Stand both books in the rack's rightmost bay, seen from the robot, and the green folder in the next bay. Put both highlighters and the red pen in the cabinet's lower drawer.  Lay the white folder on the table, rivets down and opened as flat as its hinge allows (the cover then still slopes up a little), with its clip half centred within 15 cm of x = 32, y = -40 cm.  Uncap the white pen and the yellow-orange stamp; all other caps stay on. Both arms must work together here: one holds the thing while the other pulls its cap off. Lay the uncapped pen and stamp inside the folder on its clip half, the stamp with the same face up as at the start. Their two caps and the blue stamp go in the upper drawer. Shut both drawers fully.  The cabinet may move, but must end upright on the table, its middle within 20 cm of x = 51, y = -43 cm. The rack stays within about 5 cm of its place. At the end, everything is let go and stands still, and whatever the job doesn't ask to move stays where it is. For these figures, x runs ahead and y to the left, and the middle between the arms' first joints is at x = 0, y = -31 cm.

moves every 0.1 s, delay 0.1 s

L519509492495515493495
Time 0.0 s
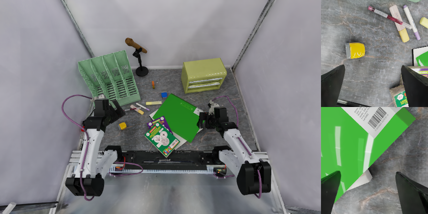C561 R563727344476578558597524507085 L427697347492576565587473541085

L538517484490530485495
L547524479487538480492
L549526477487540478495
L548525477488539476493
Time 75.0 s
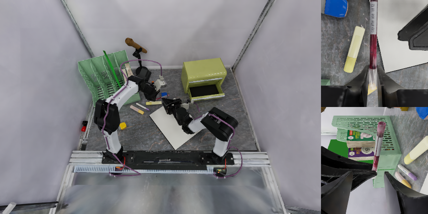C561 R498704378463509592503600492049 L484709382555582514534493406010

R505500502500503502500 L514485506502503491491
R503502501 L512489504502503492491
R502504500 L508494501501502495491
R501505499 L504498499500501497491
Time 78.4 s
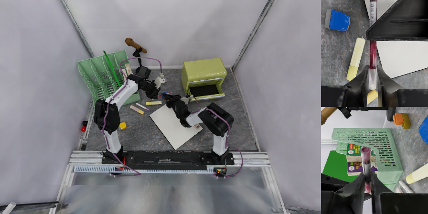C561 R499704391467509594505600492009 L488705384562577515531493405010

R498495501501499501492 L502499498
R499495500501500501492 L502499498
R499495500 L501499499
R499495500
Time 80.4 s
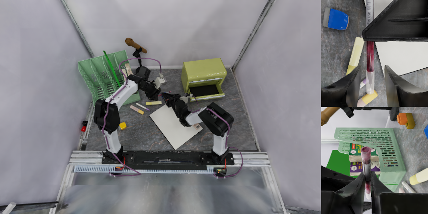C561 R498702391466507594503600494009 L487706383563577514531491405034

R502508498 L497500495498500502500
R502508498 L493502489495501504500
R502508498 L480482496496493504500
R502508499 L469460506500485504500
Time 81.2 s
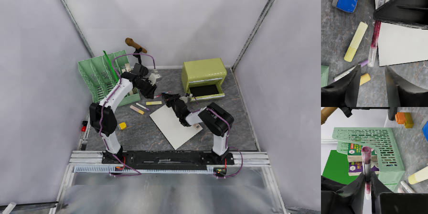C561 R498705391466511593506599490009 L479697382556580522552487415035

R560518506477502486492 L467523500492450512506
R567512507477504487492 L471522503494449512506
R564520502473503487492 L474517503498448510507
R559529498470502487492 L475512505501448510500
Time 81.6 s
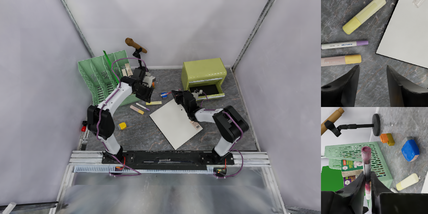C561 R517703396475527593513596475009 L471705377534589529584486447040

R559529498468502488492 L475512504503447509500
R560523498469503490492 L475512505504447509500
R561519497469504491492 L476514504505447508500
R560517495468504493492 L477515503505448508500
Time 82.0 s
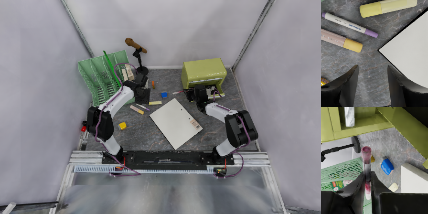C561 R538706400486551585517586451009 L466710374511593535599492490042

R559516495467504494492 L479515502506450507506
R558517495466505495492 L480515501506453506506
R553523496466504495492 L480517500504457506506
R548531494465504495492 L479518499503460506500
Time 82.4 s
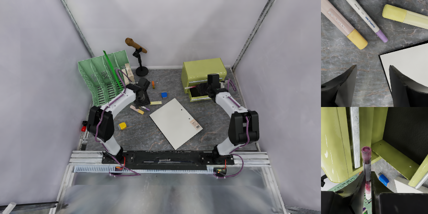C561 R560702405498568573513573433009 L463715372493593536594494533048

R540533491467502494492 L479518500500464505500
R535531490470501494492 L479521499498467505500
R527527494475499494492 L479523500495470505500
R524524498480498493492 L477523501493473505500
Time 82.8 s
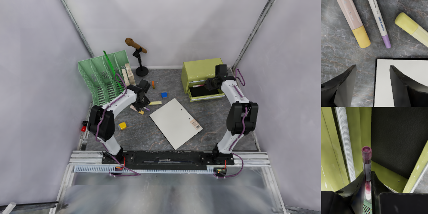C561 R573705408505583556511555417009 L462718371485594532579492561049

R515521496484498495492 L474521504493476505500
R509519492488498496492 L475517508494480504500
R505517489490498497492 L482510508496486504500
R503515491492499498492 L488505508498492504500
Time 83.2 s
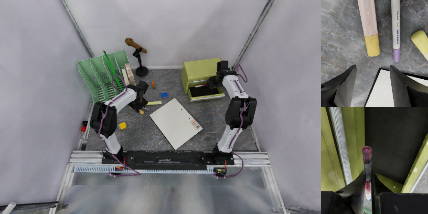C561 R577707409508587548513547413009 L457724371479596521564497577049

R503513493493499498492 L492501507500496504500
R503513494494499498492 L493500506500498504500
R503512495494499499492 L492501506500498505500
R502509496496499499492 L492501506500498505500
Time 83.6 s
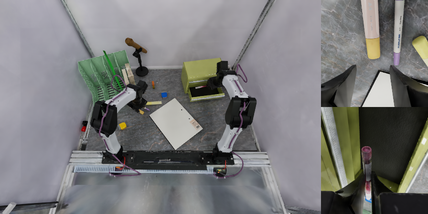C561 R578709408508589545514544411009 L457725372479596519561498579049

R502504498 L492501506500499505500
L491501504500499505500
R500498501 L493501502500499504500
R500498501 L495500501501500503500
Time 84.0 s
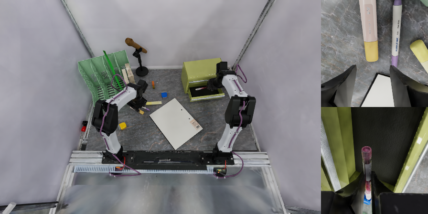C561 R578711407509590542516540410009 L456725373477595519560499580049

R500498501 L498500501
hold
hold
hold
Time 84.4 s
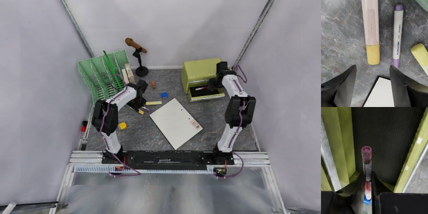C561 R578711407509590542516541410009 L455725373474595519559500580049

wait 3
L502511503501498499500
R500499501 L503521507503496498500
R500497505502501500492 L501532503501495499500
R500495509504500500492 L499541497498495500500
R501507512504500500492 L498531496498496500500
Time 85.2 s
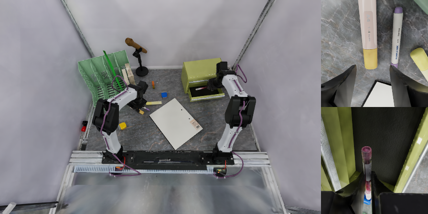C561 R578711407509590542516541410009 L455730374474595519558499582049

R502519514504500500492 L499518499
R502530514 L501507502
R502538511 L501504502
R501538508 L500504500
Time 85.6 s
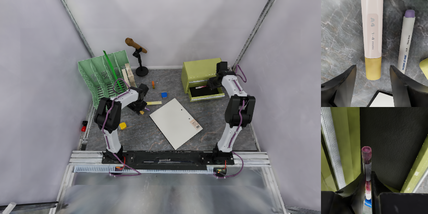C561 R579713411509588546515545412009 L455735373473595517556501583049

R501532506499500500492 L499504499500499500460
R501525503499500500492 L499503498500499500460
R500523501 L499501499500500500461
R500522499498500500492 L499501499500500500478
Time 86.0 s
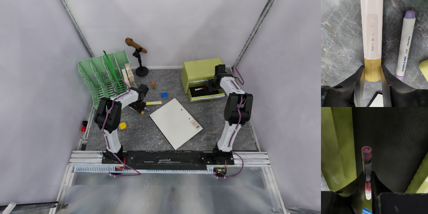C561 R579720413509588546515544412009 L455736373473595518555500583022

R500523498497500500492 L499501500500500500478
R500524498496500500492 L500501499500500500478
R500524497496500500492 L499501499
R501522497497500500492
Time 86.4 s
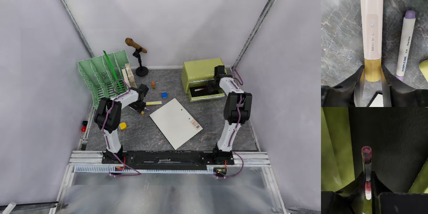C561 R579723413509589545515543411009 L455736373473595518555500583022

R500517497
R500514497
R500513496
R500513496
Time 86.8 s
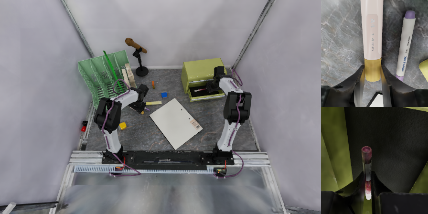C561 R579724413509589544515543411009 L455736373474595518555500583022

R500513496
R500511496
R500508498
R500504499
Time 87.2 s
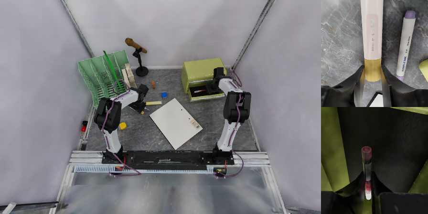C561 R579727412509590543515542410009 L455736373474595518555500583022

hold
hold
hold
hold
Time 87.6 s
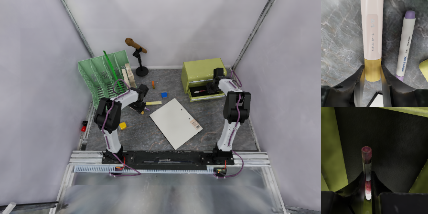C561 R579728412509590543515542410009 L455736373474595518555499583022

R500500499499500500515 L497500492496500501490
R500500499499499500515 L493501485493500503490
R500500500499500500513 L494481489494504504490
L494462494497507504490
R500502494497500501500 L502450491498520506490
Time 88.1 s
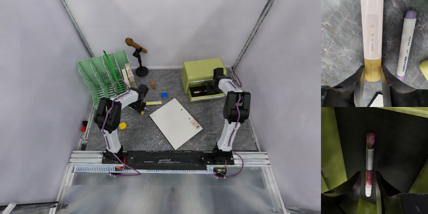C561 R579728412509590543515541410022 L454736372473595516555502583022

R499503489495500501500 L514440495503532506490
R498484486496502501500 L519444494503542504490
R496465484497503502500 L521453491501548503490
R491443487503510506500 L516464494498550502490
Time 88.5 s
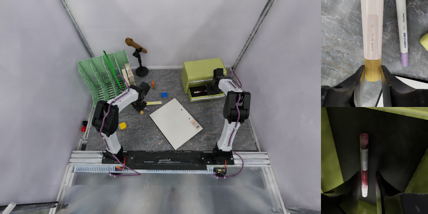C561 R579729410509592539515537408022 L457725369474594522574505567022

R487421493511516509500 L514469498496550500490
R474415489518524515500 L516469501495551497490
R463420484521528520500 L519467504496552494490
R442440475523522522508 L520466506497552492490
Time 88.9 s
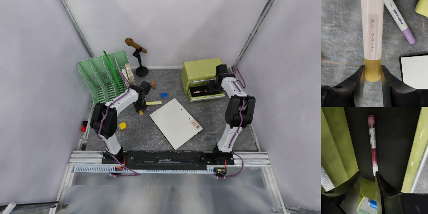C561 R577712407509589545499545411022 L458721367481595524595511529022

R430456475524515521508 L520466506498552491490
R424469479528504516510 L521467506498552490490
R423472485533495511505 L521467506499552490490
R427472488537490506507 L521468506500551489490
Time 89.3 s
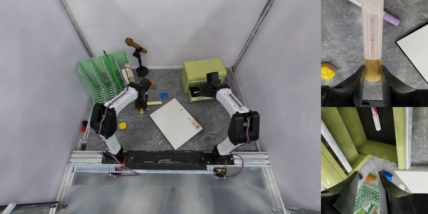C561 R556704395500580560484559421032 L461717368497597522599506484022

R430470490539488503500 L521470506500550489490
R433465490540489503506 L521473506500547489490
R436463489540490504500 L521475506500545490490
R440462486539491505506 L521480504500542490490
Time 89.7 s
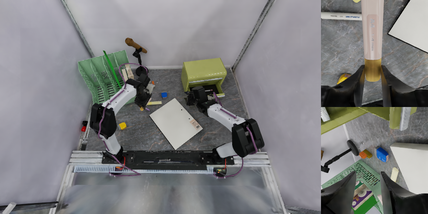C561 R534705387489562578496578437039 L464712369513597519584499446022

R443461485538492506500 L521484502499540491490
R446462483536493508506 L521485501499536491490
R448465482534494508500 L522484502500534491490
R447474479530496508506 L522484501501531491490
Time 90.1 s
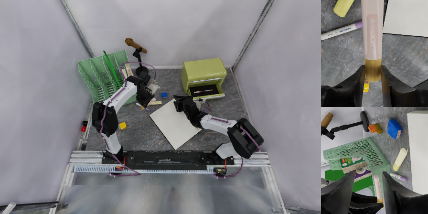C561 R515703379478537590502592462045 L467710370522597511562495421022

R447477477528497508500 L522484500501529491490
R442487476523496507507 L522485499501525492490
R439498475519495505505 L523486501501522492490
R458494484514497505500 L520487500500516493490
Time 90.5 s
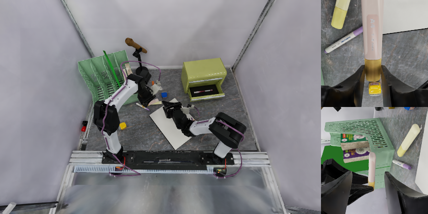C561 R497707371470520593505598481052 L469709371527596505543493410022

R475481494511499507500 L519487499500512493490
R492467502509501510500 L517488498500509493490
R496466504507502510500 L516488497500507494490
R496472502506501508500 L516487498500506494490
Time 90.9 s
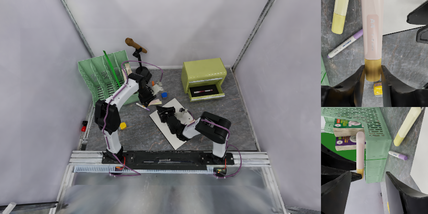C561 R489710367467515593507599487053 L470709372528596503537492407022

R495475501505500507500 L516487498500506494490
R496478501504500506500 L514489498500505494490
R498485500503499504500 L509494498500503496490
R499490500 L504499498
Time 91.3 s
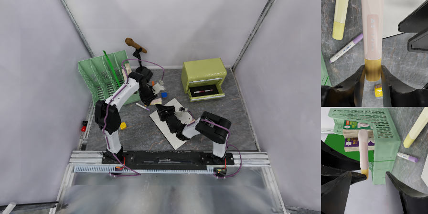C561 R489706368468510594502600490053 L473706372532595502532491406022

R499495499
hold
R499502498
R499502499
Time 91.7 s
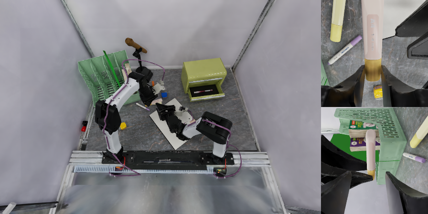C561 R488703368467507594500600492053 L474706371534594501531490405022

R499502499
R499502499
R499502499
R500502499
R500502499
R500502500
R500503500
R500503500
R500503499
R500503499
R496504508
R493506515499499499500
R490506519
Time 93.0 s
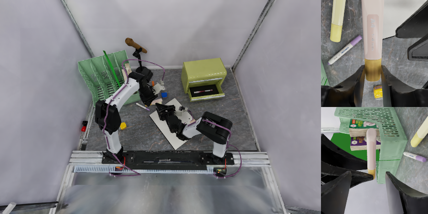C561 R488702368466507594499600493053 L474706371534594501531490405022

R491510520
R493516516497499497500
R494516512497499497500
R495514511498500498500
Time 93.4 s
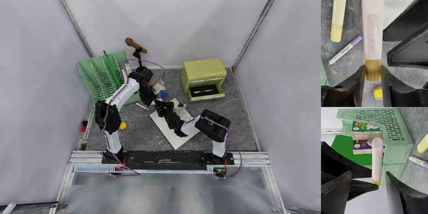C561 R486701373466506594498600493053 L474706371534594502531490405022

R495513511
R496513512
R497511512
R497510510
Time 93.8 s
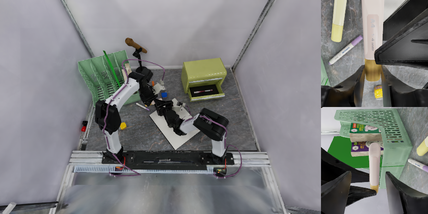C561 R485702376466506594498600493053 L474706371533594502531491405022

R498511506
R497512504
R498513503
R498513503
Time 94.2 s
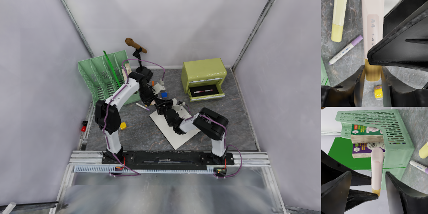C561 R485702377466506594498600493053 L474706371533594502531491405022

R498513503498501498460
R499511503498501498460
R500506502499501499460
R500499501500501501485
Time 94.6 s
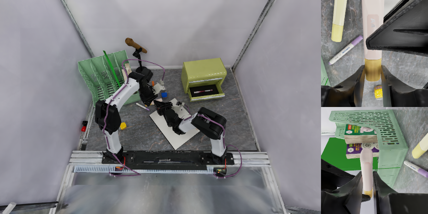C561 R484705378466509594500600491015 L474706372533594502531491405022

R501499501500500501486
R500499501500500501486
R500499501500500501486
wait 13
L500500498499500500526
L500500498499500500526
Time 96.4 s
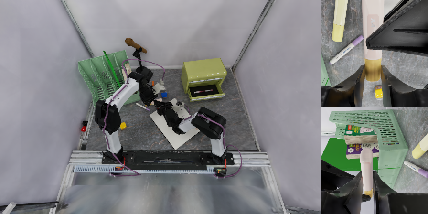C561 R484705378466509594500600491014 L474706372533594502531491405023

L500500498499500500524
hold
R499500498 L496500493497502502500
R499500498 L492501486494502503500
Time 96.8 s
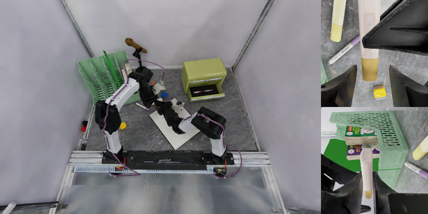C561 R485705379467508594499600491014 L474706371533594501532490406047

R499500498 L497479503503506498500
R499500498 L503458522513510492500
R499513496496499496490 L486462506518512489500
R499526495491498493490 L465479478517513489500
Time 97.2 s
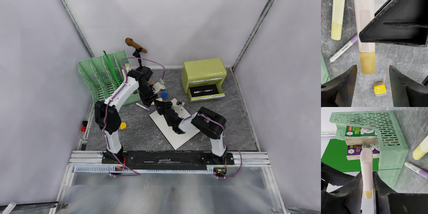C561 R485705379466508594499600491014 L475700372536593503527492404047

R518526500484500492490 L461496469510509494500
R536523506478503492490 L478493484510507495500
R551513509475505494490 L499491507510506496500
R561505511473508496490 L503502509505505498500
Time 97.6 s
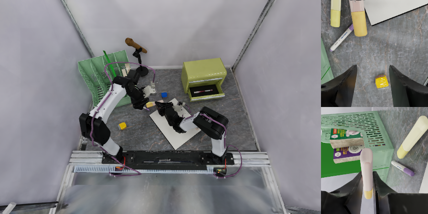C561 R489711380468522592504597478014 L464696363542590508522498402047

R561509506471509496490 L501504507503504499500
R559520500467508495490 L501505506502503500500
R559523498465509495490 L500505505
R560518497465510496490 L500505503
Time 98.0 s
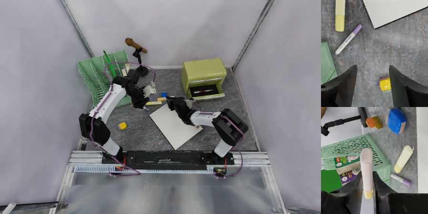C561 R507708386478543588501590456014 L465696365544589510519501402047

R564512496465511497490 L499504501
R567510494465511496490 L499502500
R571509492464512497490
R572509489462513497490
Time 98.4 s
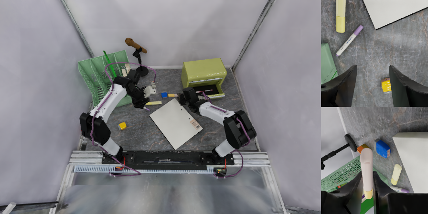C561 R527709391490566575493574433014 L465697365544589509518502402047

R570507489463511498490
R568507490463510498490
R567513501467504496490
R566516509470497494490
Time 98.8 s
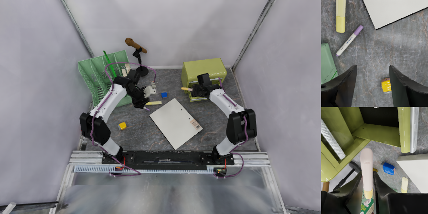C561 R550704398500583556480555419014 L465697365544589509518502402047

R550518510478488493490
R534519506484481492490
R515518495488477492490 L505497509506503497500
R505514493491475493490 L512493518511507494500
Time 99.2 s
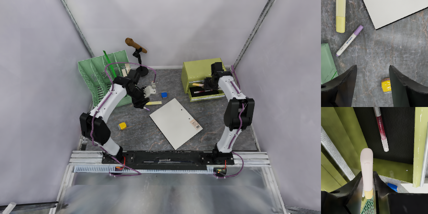C561 R569708407504590543485543411014 L465697365544589509518502402047

R504511495494478494490 L500500505518511491500
R506510498495482495490 L487506488524514488500
R506507499497488496490 L475508473528513488500
R504504500499492497490 L475495476534512486500
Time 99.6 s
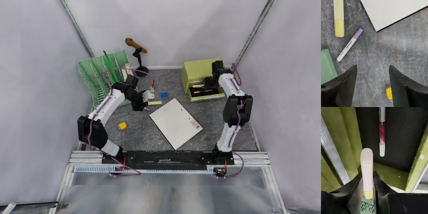C561 R569710410500591541504541409014 L462704362549586513511508401047

R501512499499495498490 L483488486536510486500
R501520501499497499490 L485494489533509488500
R501530502498497499490 L486498490529507490500
R501540501496498499490 L487498490528505492500
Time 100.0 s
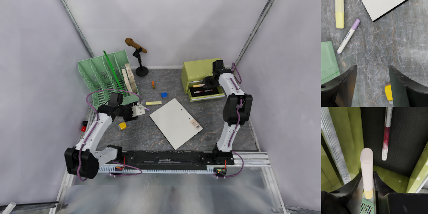C561 R570712412500590543508543410014 L453706352559574532508534406047

R501545497494498500490 L487497491526502493500
R501544495494498500490 L487498491523500495500
R501531494495498500490 L492495496517500496500
R501519494497499499490 L498493501511502498500
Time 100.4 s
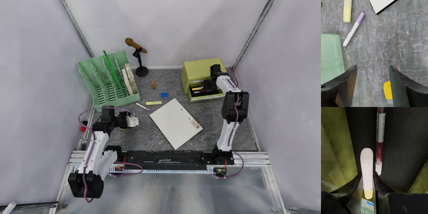C561 R570723412499592540509540409014 L447709347562562548512552416047

R502509494 L503491505507503498500
R502507492 L504494505504503499500
R502507491497499499490 L503494504504502499500
R502507490496499499490 L502494504504502499500
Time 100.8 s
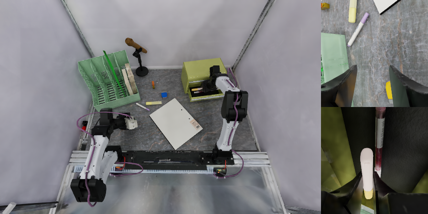C561 R570725413499592540509540409014 L447708347563559550512557418047

R502505491497499499490 L502495503503501499500
R501503493 L501496502
R501502494 L500498501
R501499497
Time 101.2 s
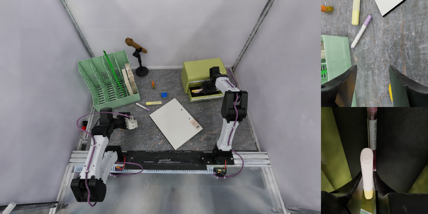C561 R570727412499592538510538408014 L447707348564557551511559420047

R501498498
R501498498
R501497499
R501497500
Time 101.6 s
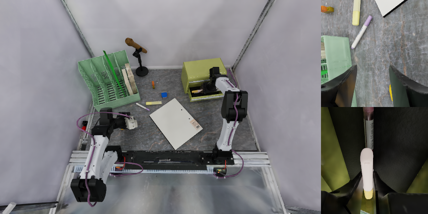C561 R570727411499593537510537408014 L447707348564557551511559420047

R501497500
R501497501
R500497502
R500497502
R500497502
R500497502501500500515
R500497502501500500515
